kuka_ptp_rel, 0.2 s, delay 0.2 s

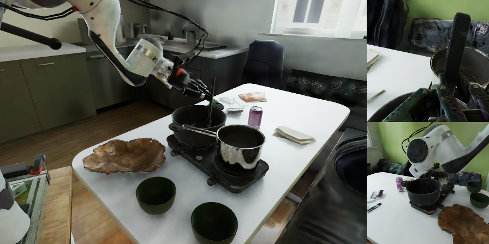R joints 35 29 -2 -102 -78 114 -53, 684 192 266, 63 -67 -40, -73 -68 -1, 21. Camera 296 -521 567, 33 83 -45, 93 -37 0

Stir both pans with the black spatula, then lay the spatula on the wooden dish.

PTP_REL {A1 0.67, A2 5.94, A3 0.91, A4 9.57, A5 1.76, A6 -2.22, A7 -3.35}
GRIP(0.0)
